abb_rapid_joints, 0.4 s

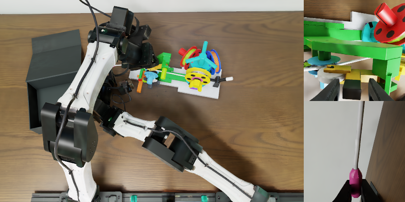R joints 60 157 112 37 65 87, 452 207 107, 99 -11 -5, -7 -17 -98, 10. L joints -15 116 103 -57 32 -13, 427 51 181, 15 -57 -81, -15 -82 55, 29. Camera 42 40 915, 33 2 -94, 0 -100 -2
T_ROB_R: MoveAbsJ [59.8,156.7,111.6,37.1,65.3,87.5], vmax, fine, tool0;
T_ROB_R: g_MoveTo 10.4;
T_ROB_L: MoveAbsJ [-15.1,116.0,102.6,-57.2,31.5,-12.9], vmax, fine, tool0;
T_ROB_L: g_MoveTo 29.2;

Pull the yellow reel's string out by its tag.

T_ROB_R: MoveAbsJ [60.0,158.7,115.4,34.2,66.7,87.7], vmax, fine, tool0;
T_ROB_R: g_MoveTo 0.0;
T_ROB_L: g_MoveTo 29.1;
